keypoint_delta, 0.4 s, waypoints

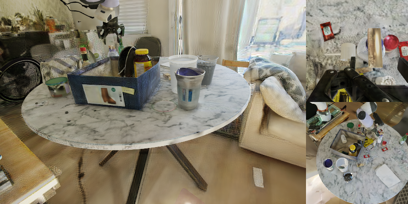R -240 107 973, -22 83 51, 92 -1 40, 71. Camera 280, -2 46 89, 100 5 0

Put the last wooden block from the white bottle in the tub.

R501523505501496503492497500
